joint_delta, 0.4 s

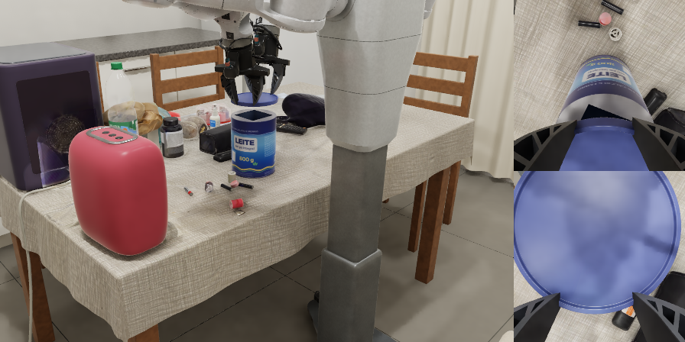R joints 18 -57 -31 -102 42 27 56, 363 -44 224, -11 22 -97, 91 42 -1, 57. L joints -14 -38 22 -129 71 -60 -20, 308 74 226, 10 -22 -97, 91 42 0, 57. Camera -684 958 577, 67 -63 -39, -68 -73 0

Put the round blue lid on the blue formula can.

R498493507504505500498499 L473499524498506518513499
